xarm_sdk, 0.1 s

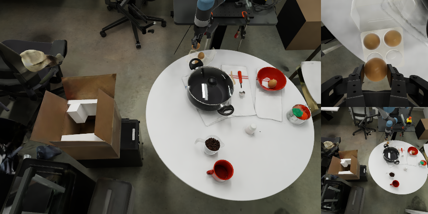R 291 -93 125, 0 0 -100, 84 -54 0, 37. Camera 1234 -305 1106, -47 0 -88, 0 100 0
arm.set_servo_cartesian([291.5, -93.3, 124.5, 180.0, 0.3, 57.3])
arm.set_gripper_position(367)

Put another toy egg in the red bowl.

arm.set_servo_cartesian([290.2, -93.0, 128.5, 180.1, 0.3, 57.3])
arm.set_gripper_position(2)
